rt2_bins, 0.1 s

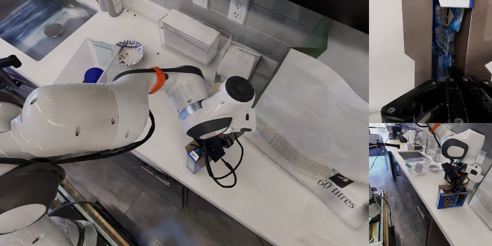R 537 -150 132, 2 11 -99, 15 98 11, 2. Camera 201 -308 949, 35 29 -89, 66 -75 1

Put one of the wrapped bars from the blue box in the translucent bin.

0 128 128 136 125 129 128 254
